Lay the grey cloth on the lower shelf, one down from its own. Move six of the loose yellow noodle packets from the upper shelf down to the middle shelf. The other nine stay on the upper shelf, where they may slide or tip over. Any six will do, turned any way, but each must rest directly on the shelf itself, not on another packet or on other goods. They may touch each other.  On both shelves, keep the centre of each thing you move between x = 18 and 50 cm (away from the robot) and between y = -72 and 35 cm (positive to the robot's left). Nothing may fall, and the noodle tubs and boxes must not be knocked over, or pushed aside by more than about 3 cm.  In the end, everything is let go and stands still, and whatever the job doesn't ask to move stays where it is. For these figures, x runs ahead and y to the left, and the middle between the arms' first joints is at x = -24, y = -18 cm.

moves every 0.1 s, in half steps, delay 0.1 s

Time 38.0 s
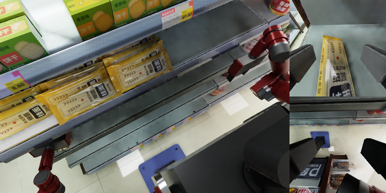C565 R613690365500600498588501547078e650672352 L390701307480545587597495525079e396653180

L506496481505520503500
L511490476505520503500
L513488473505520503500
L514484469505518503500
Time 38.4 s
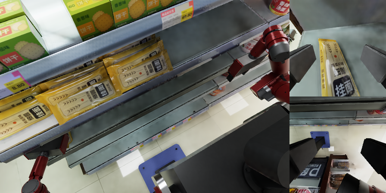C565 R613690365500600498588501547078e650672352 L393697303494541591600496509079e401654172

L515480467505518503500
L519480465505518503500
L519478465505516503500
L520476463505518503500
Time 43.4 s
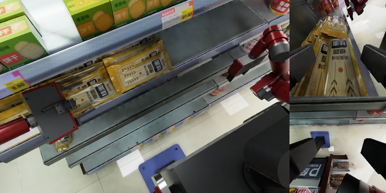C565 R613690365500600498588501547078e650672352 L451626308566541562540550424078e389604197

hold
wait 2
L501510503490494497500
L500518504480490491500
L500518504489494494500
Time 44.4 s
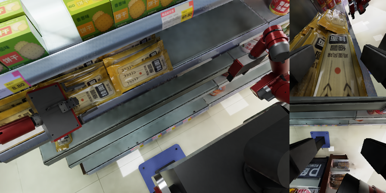C565 R613690365500600498588501547078e650672352 L451632310565544562546543422078e389604199

L496518507
L497514505
L498512504e497516505
L499510502498500499492e498516504
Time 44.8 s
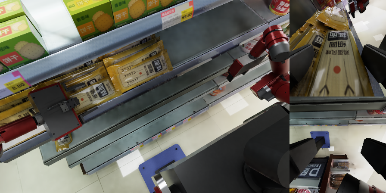C565 R613690365500600498588501547078e650672352 L450634311565544562545544422076e389605200

L499510502496500498492
L498506499496498498472
L499500497496498498473
L501500498498500499485
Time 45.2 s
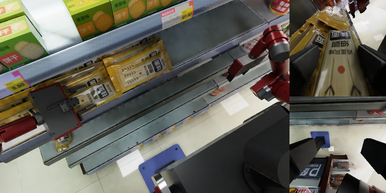C565 R613690365500600498588501547078e650672352 L450634311565544562546542422062e389606200

L500500500500500500485
L500500500500500500485
L502492496
L504484493
L507468488
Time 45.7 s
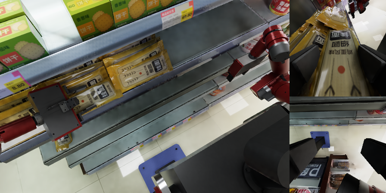C565 R613690365500600498588501547078e650672352 L450633310565544562546542422062e389606199

L510456482
L506450455
L501446428
L497442421
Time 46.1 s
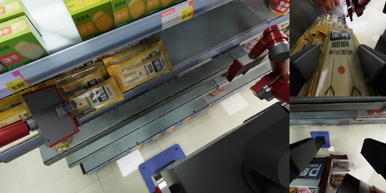C565 R613690365500600498588501547078e650672352 L452623300565545561545541421062e389606193

L499442422
L499442422
L498442424
L498466458
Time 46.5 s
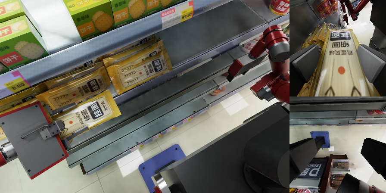C565 R613690365500600498588501547078e650672352 L452612283565545561545541421061e391611182

L498488492
hold
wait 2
L496516498496500495490e499508497
L486556492485502481490e500534487
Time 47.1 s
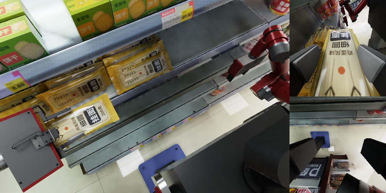C565 R613690365500600498588501547078e650672352 L452611281566544561546541421061e391615179

L477602479474506461490e506564472
L479632463467506443490e515582456
L487642449467502434490e528586440
L497630439472496430490e541584429
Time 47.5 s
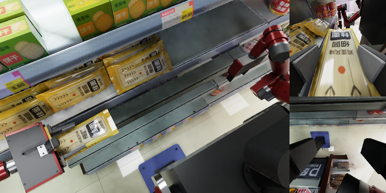C565 R613690365500600498588501547078e650672352 L448638274582528550551504414061e395627171

L504600438481488435490e548568428
L505578446485486448490e548544437
L504546463489490469490e531524460
L503518486495496488490e512508486
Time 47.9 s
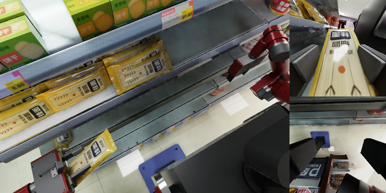C565 R613690365500600498588501547078e650672352 L449654263584501555553475419062e402638160

hold
hold
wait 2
L499502502e499498502
L495510509497498505490e495494504
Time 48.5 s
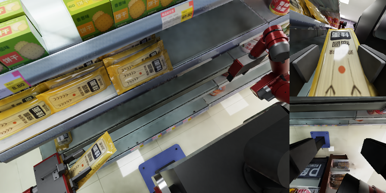C565 R613690365500600498588501547078e650672352 L449655263583502555554474420061e403638159

L489524517493494510490e493488505
L483536523491492513490e488482509
L479548530488492518490e485478515
L476556535486490522490e482476520
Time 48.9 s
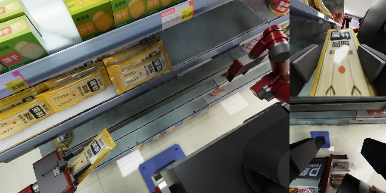C565 R613690365500600498588501547078e650672352 L445662268579513560561475425061e401635161

L472560539487488525490e480476523
L467566544487488527490e479476530
L464566549488488530490e477478538
L465566552490488531490e477480542
